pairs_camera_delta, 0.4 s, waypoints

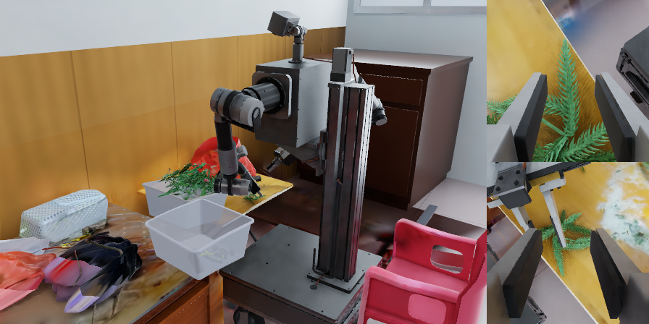R 132 32 2145, -74 66 10, -19 -35 92, 26. L 77 152 2152, 48 60 63, 35 53 -77, 26. Camera 896, 0 -94 -34

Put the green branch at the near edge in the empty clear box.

R: position x=+0 y=+0 z=+0 rotation rx=+0.0 ry=+0.0 rz=+0.0 grip=-1 | L: position x=+3 y=+13 z=+16 rotation rx=+0.7 ry=-4.0 rz=-0.9 grip=-1
